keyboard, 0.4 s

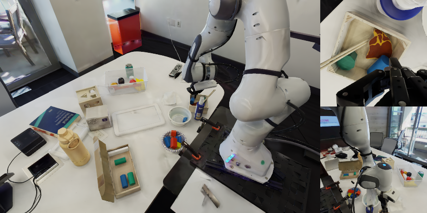R 233 783 857, 1 100 2, -96 1 -26, 0. Camera 904, 0 72 70, 100 0 0

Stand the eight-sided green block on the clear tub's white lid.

> d57 f1 w32 e4
